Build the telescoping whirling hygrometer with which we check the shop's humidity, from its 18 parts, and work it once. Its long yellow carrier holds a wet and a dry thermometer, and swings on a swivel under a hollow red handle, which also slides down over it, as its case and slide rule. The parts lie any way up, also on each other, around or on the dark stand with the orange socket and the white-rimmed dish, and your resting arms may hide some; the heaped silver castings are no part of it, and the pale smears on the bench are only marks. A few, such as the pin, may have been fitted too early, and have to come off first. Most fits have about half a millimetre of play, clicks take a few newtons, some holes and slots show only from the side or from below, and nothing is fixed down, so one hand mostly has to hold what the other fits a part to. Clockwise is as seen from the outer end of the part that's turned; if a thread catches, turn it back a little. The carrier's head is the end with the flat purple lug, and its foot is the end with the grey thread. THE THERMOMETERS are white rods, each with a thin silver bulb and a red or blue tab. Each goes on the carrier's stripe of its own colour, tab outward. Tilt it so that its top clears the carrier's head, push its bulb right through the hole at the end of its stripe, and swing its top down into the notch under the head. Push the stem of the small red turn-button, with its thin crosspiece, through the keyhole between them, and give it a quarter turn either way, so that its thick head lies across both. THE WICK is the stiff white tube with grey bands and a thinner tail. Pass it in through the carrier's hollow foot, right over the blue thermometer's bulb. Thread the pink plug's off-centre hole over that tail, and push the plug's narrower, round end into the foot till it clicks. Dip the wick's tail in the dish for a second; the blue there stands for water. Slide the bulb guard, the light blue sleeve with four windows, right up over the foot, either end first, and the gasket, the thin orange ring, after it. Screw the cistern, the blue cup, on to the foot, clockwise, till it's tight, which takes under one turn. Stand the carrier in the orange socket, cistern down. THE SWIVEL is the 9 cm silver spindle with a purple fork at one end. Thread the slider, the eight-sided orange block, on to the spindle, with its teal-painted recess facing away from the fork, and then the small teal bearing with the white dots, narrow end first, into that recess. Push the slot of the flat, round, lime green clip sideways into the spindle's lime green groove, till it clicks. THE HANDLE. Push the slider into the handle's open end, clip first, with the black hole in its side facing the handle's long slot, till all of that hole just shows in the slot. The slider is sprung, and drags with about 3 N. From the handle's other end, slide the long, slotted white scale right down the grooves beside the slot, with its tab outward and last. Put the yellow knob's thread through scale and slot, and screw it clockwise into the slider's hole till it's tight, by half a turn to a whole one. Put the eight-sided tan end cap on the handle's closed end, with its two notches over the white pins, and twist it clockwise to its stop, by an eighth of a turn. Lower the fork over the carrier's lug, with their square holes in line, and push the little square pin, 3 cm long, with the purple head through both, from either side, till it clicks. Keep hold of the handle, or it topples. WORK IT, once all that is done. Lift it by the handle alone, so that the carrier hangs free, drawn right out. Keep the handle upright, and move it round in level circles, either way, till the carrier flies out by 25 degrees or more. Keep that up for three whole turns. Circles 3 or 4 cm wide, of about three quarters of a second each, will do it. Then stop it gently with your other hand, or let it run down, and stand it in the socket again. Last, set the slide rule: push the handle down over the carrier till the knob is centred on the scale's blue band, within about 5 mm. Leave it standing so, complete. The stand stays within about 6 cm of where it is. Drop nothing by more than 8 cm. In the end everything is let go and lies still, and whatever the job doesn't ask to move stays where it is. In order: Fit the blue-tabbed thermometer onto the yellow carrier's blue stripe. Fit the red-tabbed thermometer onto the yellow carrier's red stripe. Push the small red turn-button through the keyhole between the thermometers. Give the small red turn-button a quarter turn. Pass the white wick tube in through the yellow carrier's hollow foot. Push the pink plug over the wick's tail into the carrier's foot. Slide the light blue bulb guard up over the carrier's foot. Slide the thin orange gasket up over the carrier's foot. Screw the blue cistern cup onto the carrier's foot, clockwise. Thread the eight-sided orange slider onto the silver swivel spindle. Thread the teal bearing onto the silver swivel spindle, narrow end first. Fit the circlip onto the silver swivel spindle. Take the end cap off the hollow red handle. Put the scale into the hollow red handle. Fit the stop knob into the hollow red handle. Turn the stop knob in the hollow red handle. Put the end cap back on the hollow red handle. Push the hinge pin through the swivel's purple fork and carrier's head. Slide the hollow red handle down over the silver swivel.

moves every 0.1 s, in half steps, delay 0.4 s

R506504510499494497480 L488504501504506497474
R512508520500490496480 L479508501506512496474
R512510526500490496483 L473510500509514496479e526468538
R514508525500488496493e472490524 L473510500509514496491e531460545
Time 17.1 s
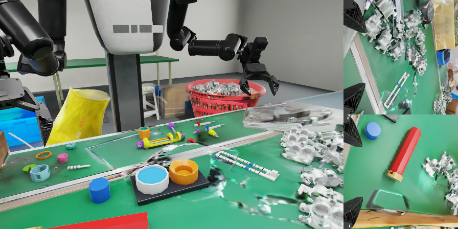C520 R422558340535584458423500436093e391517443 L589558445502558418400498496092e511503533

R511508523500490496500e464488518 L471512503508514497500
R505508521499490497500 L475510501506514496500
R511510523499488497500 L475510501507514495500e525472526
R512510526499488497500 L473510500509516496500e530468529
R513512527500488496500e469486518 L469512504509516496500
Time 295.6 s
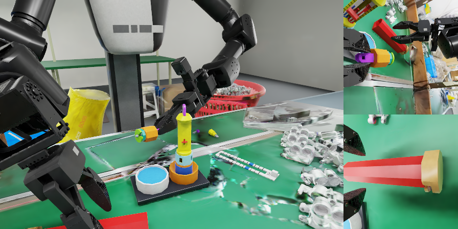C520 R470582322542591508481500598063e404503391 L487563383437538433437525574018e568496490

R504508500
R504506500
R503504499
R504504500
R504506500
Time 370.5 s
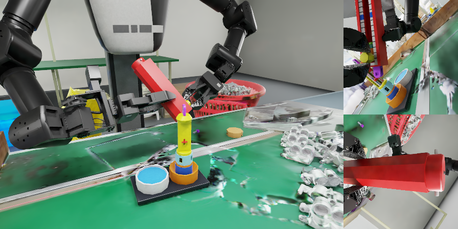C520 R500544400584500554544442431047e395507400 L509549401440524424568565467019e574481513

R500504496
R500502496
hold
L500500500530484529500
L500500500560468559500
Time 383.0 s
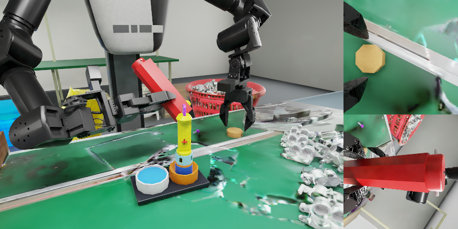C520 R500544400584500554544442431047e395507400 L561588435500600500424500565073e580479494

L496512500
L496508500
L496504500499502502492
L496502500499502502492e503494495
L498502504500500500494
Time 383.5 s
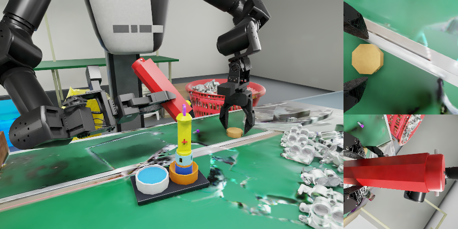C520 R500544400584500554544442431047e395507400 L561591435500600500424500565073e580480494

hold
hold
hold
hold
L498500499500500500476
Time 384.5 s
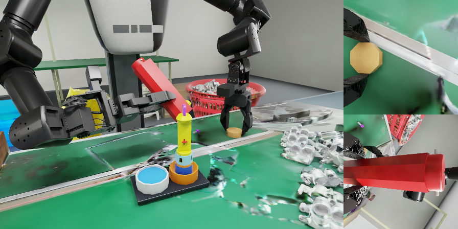C520 R500544400584500554544442431047e393507400 L560591435500600500424500565058e580480493

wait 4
R510506503504508513490
R521512508510516525490
R506502514505508516490
R509502518507508517490
R518512509510516525490
R508500515506508514490
R510500516505508516490
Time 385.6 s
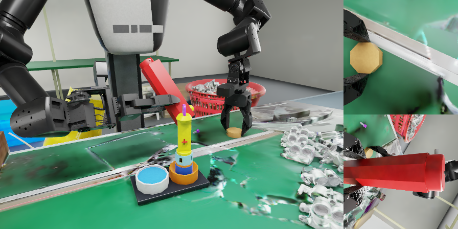C520 R503546401588508548545451425047e385505401 L560591435500600500424500565058e580480493

R518514509511514528490
R511500514508508515490
R512498515506508514490
R515514510509514527490
R512498515507508517490
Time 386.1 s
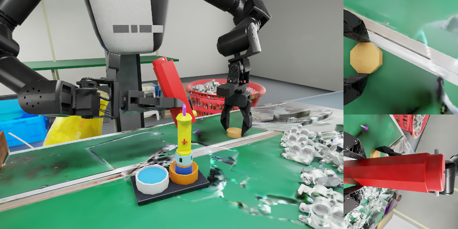C520 R507550401590524537543467416047e377502403 L560591435500600500424500565058e580480493

R512496515507508513490
R513510509508512520490
R515504514506510519490
R518498513506508514490
R517498511506508514490e516514508
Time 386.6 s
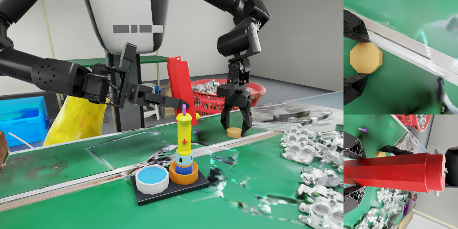C520 R511552403588537530538480410047e374501403 L560591435500600500424500565058e580480493

R516500508506508514490e519516507
R516496508505508512490
R513498506504508511490
R513496505504506509490
R513496505504504509490
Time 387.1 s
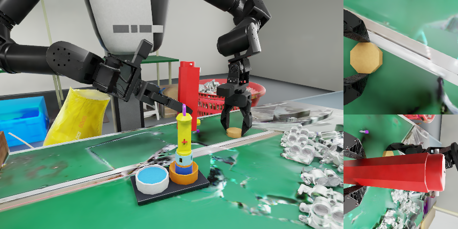C520 R514555405583550524532493406047e376502404 L560591435500600500424500565058e580480493

R513498502503506508490
R512496504501506507490
R509498504503504508490
R508494502
R509496500503502504490
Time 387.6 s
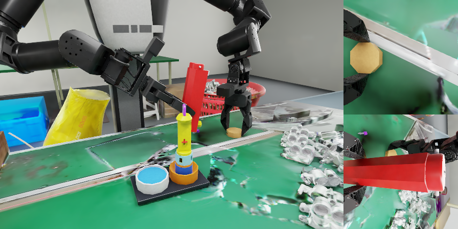C520 R516556406579557521526500403047e381505404 L560591435500600500424500565058e580480493

R508500502504504506490
R512498504504506506490
R511498501503506508490
R510498503503504508490
R513496502502504505490
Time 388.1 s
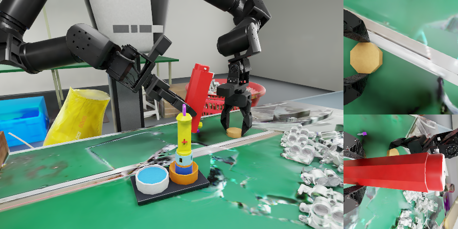C520 R517557407576562520522504403047e386507404 L560591435500600500424500565058e580480493

R511498501501506507490
R508496502
R506492501
R503496499
hold
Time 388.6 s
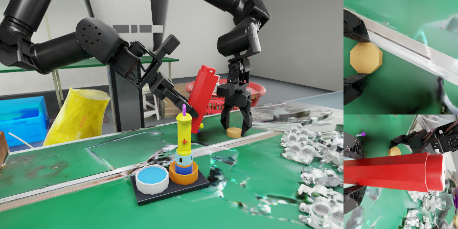C520 R519559407571568517516508402047e391509405 L560591435500600500424500565058e580480493

L499468497
L500438496501502503490
L505414471502506510490
L510408458505506516490
L511402443504510518490
L507400441504514520490
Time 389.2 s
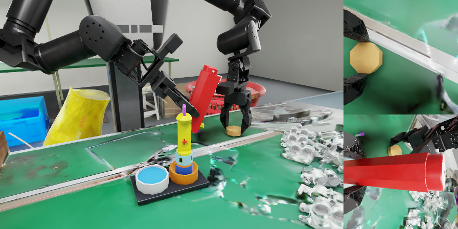C520 R520558407571568517516508402047e393510405 L559586435499600501425498566058e581477493

L505398442504514520490
L501398445502514519490
L495398444500516518490
L489398447499516515490
L478398451495518513490
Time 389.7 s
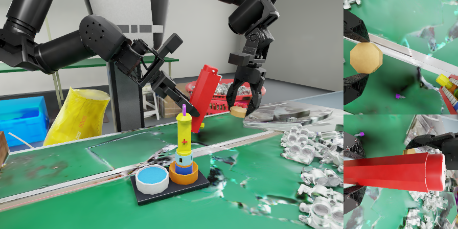C520 R520558407571568517516508402047e393510405 L559561424480598509434480572058e586467488

L470398453492520512490
L461398458489524508490
L450400461486526506490
L437412469482530504490
L430422474481532502490
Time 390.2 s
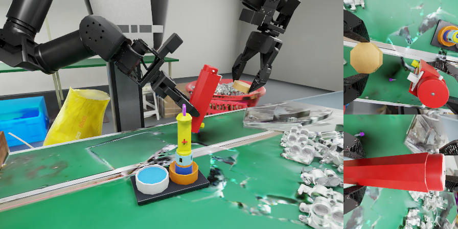C520 R520558407571568517516508402047e393510405 L554536413467594512450471581058e588460482

L435448483484530501490
L448472487487524500490e501484485
L461486494488518501490e500486491
L474490498491512500490
L481502502496508500490
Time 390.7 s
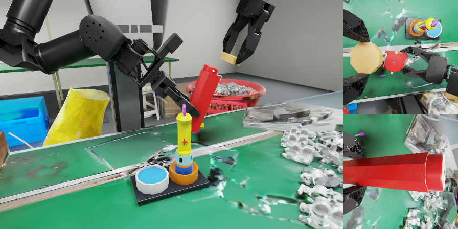C520 R520558407571568517516508402047e393510405 L539516406466594508473482595058e588455477

L485510499
L485514499498504499490
L486512502
L487510503498504499490
L490510502
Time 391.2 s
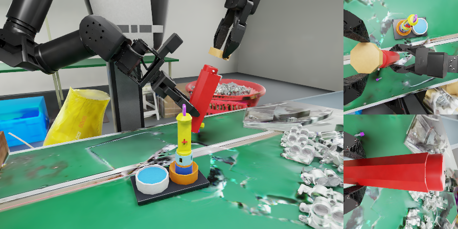C520 R520558407571568517516508402047e393510405 L533514405467594505482488598058e588454475

L490510502
L489510499499504502490
L491508500
L496504500
hold
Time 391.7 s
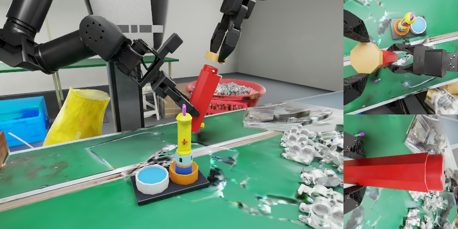C520 R520558407571568517516508402047e393510405 L530517405467594505484489598058e588455474

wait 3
L501506503499500497490
L502512505
L498516508498500499490
L499518506
L496516504
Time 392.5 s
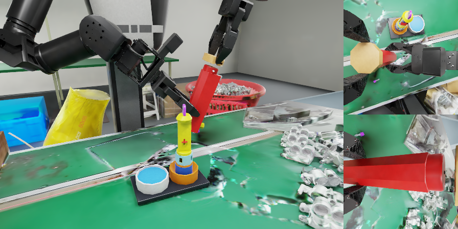C520 R520558407571568517516508402047e393510405 L529518405467594505485490598058e588456474

L496516504
L495514502
L497508501
L497506501
L497510501
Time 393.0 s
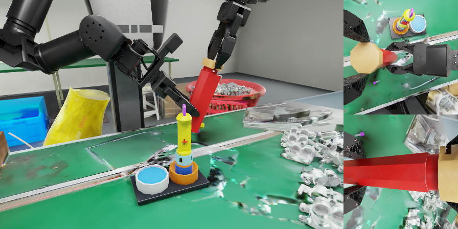C520 R520558407571568517516508402047e393510405 L529522406468595504485491598058e587457475

L496512500
L496510500
L497506501
hold
hold
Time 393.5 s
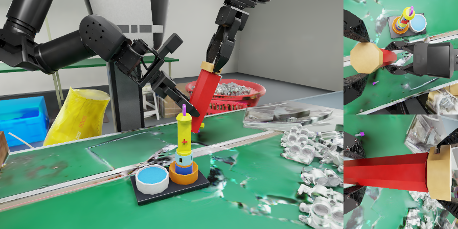C520 R520558407571568517516508402047e393510405 L528524406468595504485491599058e587458475

hold
L499502502489530499490
L500502500480558499490
L503502504479566501490
L505504503479564501490
L505504503484548501490
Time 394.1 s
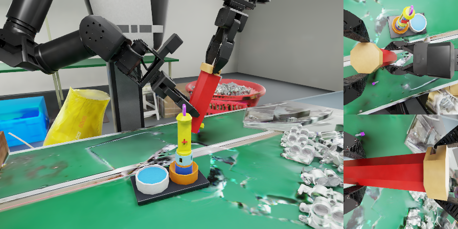C520 R520558407571568517515508402047e393510405 L527525405468595503494495600058e587458476

L500500500500500500490
L500500500500500500490
L498498499496512500490
hold
hold
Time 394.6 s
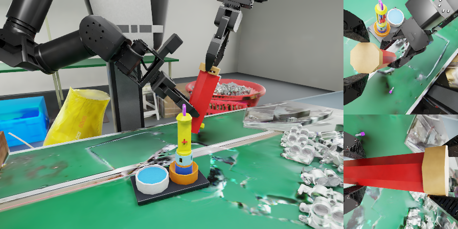C520 R520558407571568517516508402047e393510405 L527525406469595503534508594058e588457480

hold
L500500500496510500490
L500500500493520501490
L500500500491524500490
L500502500491526500490
L500502500491526500490
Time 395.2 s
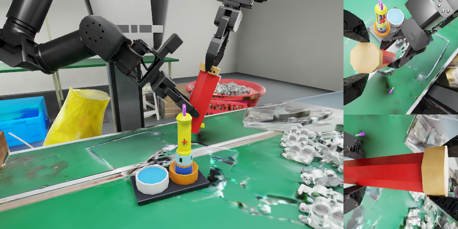C520 R520558407571568517516508402047e393510405 L527525405469595502541511590058e588457480

L501502498493524501490
L500500500500500500490
L500500500500500500490
L499498502
hold
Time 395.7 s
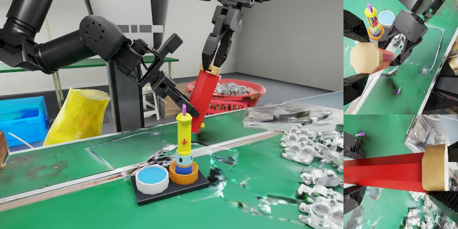C520 R520558407571568517516508402047e393510405 L527525405469595502560518578058e588457480

hold
hold
L500498500500500500514
L500498500500500500509
L500498500500500500506
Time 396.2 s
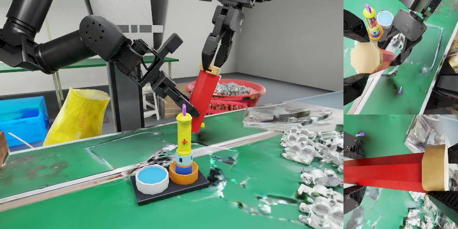C520 R520558407571568517516508402047e393510405 L527525405469595502560518578058e588457480

R494508495
R494508495
R496506496
R496504498
R496502498
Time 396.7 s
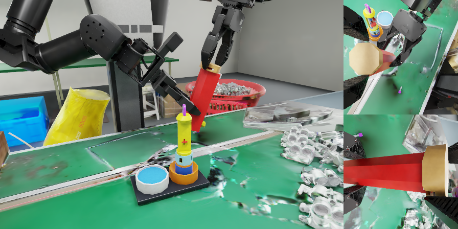C520 R520557408572567517516508402047e393510405 L527524405469595502560518578066e588457480

hold
hold
hold
hold
L504492500
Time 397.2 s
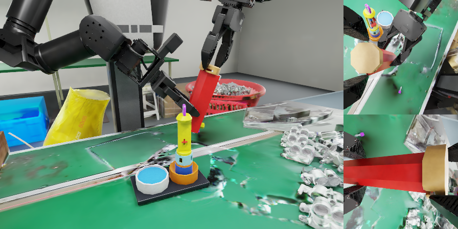C520 R520558407571568517516508402047e393510405 L527524405469595502560518578066e588457480

L507482499
L525472495502498505500
L540468491505498512500
L558496487510492521492
L561524486513488527492
L552552499518484527494
L534564513521482526500
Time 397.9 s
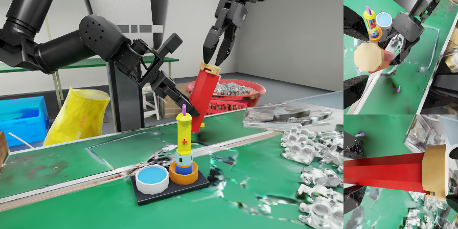C520 R520558407571568517516508402047e393510405 L530519405465594505559518578066e588457480

L520568523521482524487
L513570527521482522487
L503568530520480519481
L496568534519480516487
L492566538515480514492
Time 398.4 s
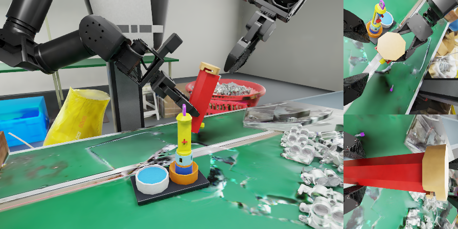C520 R520558407571568517516508402047e393510405 L541529406443581511544519588056e587461480

L491564540513478513500
L491562545513476513488
L490562546512474511489
L489562548511474510492
L486558549511474510500
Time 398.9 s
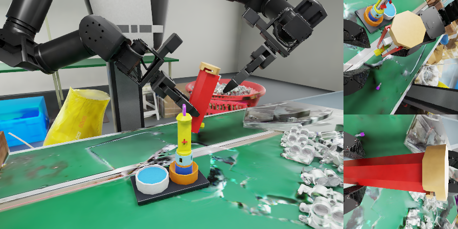C520 R520558407571568517516508402047e393510405 L540544413430570510525512596037e586466483

L484558550510474512500
L486558551508472511500
L486558554507470508500
L486556555507470508500
L481554555505470512500
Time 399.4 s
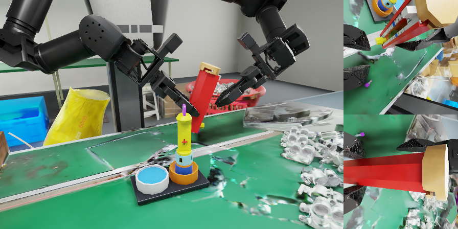C520 R520558407571568517516508402047e393510405 L537557422423563498503507600027e585469491

L481554555504468511500
L491536540504482504500
L492530538503484504500
L493530528497478505500
L488538546504480506500
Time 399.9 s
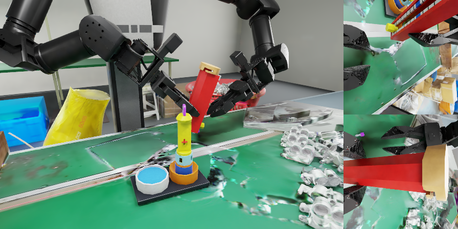C520 R520558407571568517516508402047e393510405 L533571433421556475472503596027e583471498

L490524529503490504500
L491516518501492503500
L493516514499488502500
L491518522501490503500
L492516521501492503500
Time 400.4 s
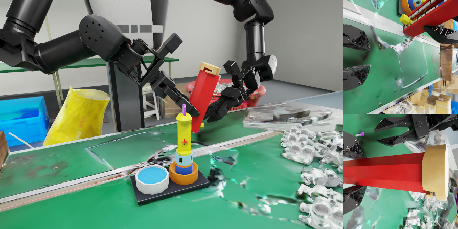C520 R520558407571568517516508402047e393510405 L531578440423553464458501591027e581473502

L495514515501494503500
L493512514501496503500
L495510511501494503500
L495510511501494503500
L494510513499494502500
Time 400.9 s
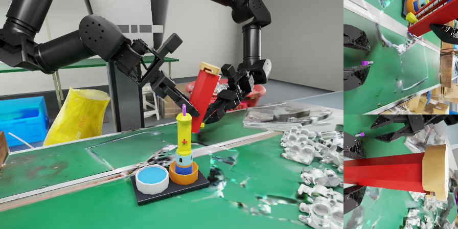C520 R520558407571568517516508402047e393510405 L530581443425551458451501587027e580475503

L496508509
L496506509
L498502504
L498502504
L498502504
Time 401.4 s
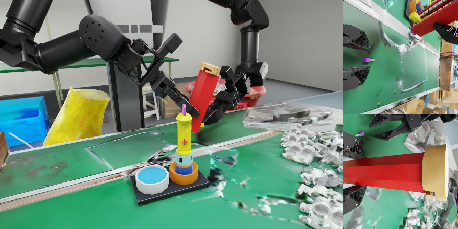C520 R520558407571568517516508402047e393510405 L529582445427550454447500585027e579477504

hold
hold
R496462478504502493490
R489424454505504485490
R489406434502506483490
R485410436503504486490
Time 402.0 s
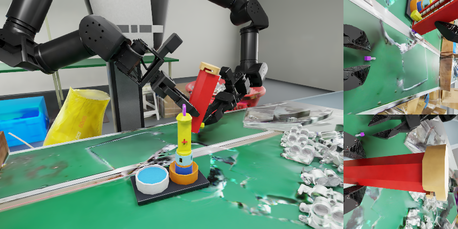C520 R520558407571568517516508402047e392509405 L529583445427550454447500585027e579478504

R485412436501502485490
R484412429498504486490e479488494
R482416428496504485490e482488495
R484416429495504484490
R480424425494502486490
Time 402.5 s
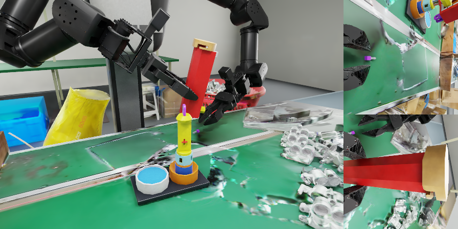C520 R516537395580557518515510402047e386506402 L529583445427550454447500585027e579478504

R481422421492502485490
R487456442494502490490
R493488474
R496504491
R497502492501502498490
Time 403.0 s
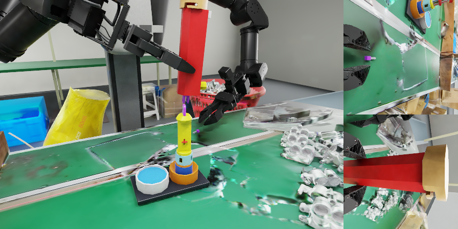C520 R512518379587547515514504401047e381502399 L529583445427550454447500585027e579478504

R498500490
R496502489498500499490
R496500489
R496500489
R498500490499500497490
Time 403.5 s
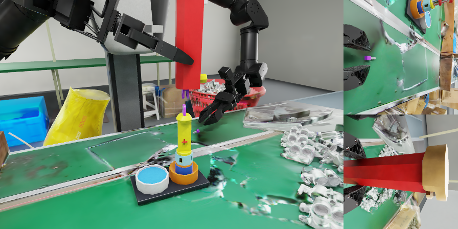C520 R511514373589544513513502401047e379500398 L529583445427550454447500585027e579478504

R497498487e499504506
R496504491
R500500496
hold
hold
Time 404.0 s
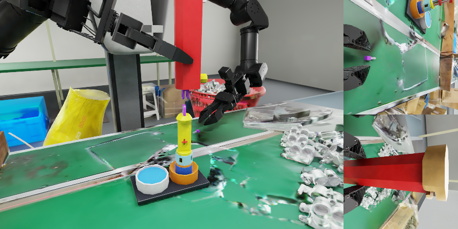C520 R510514370589543512514500401047e378500398 L529583445427550454447500585027e579478504

hold
L493512496
L488522492
L486522493
L494516495
L496514496503500499500
L496512496
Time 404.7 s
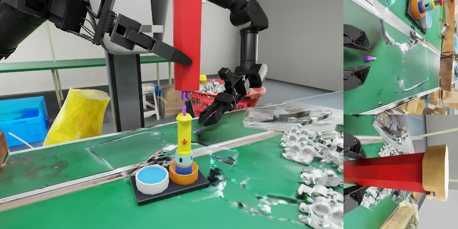C520 R510514370589543512513500401047e378500398 L527585444426550454447500585027e578479503

L495510493
L496510494
L496510496
L496508496
L497506496
